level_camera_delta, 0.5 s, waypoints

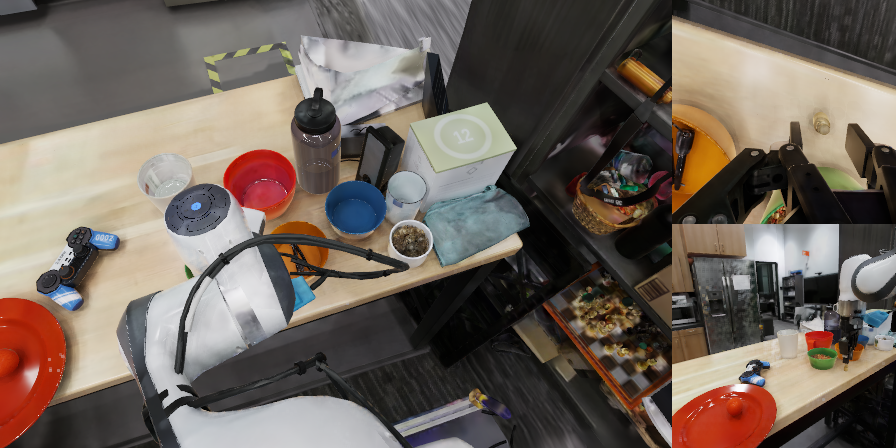R -146 725 220, -2 100 0, -82 -1 -57, 38. Camera 773, 1 89 46, 100 -1 0

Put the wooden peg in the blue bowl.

R496528499500503499501
